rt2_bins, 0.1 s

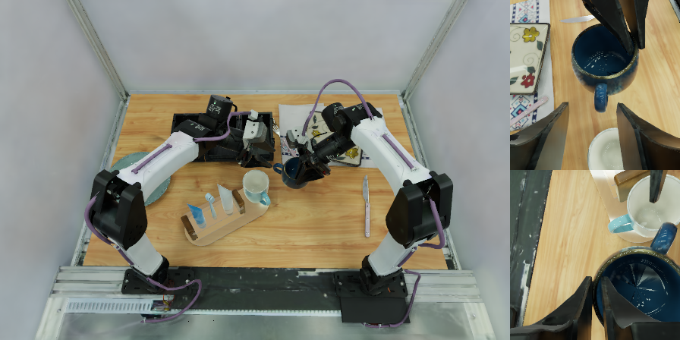R 238 -93 211, -28 77 -57, 96 21 -19, 7. L 293 -16 234, -13 -94 -32, -98 17 -12, 44. Camera -167 10 952, 50 2 -86, 1 -100 -1

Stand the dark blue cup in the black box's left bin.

0 128 128 128 128 128 128 255 128 128 128 128 128 128 118
